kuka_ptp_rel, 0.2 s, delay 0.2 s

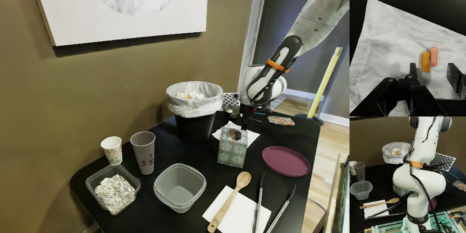R joints -33 33 9 -128 -17 160 -31, 492 -194 53, 0 0 -100, -34 94 0, 41. Camera 207 601 566, 62 -62 -47, -72 -70 -3

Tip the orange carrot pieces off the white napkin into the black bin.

PTP_REL {A1 0.58, A2 1.69, A3 -0.70, A4 0.57, A5 -0.39, A6 1.09, A7 0.36}
GRIP(42.1)
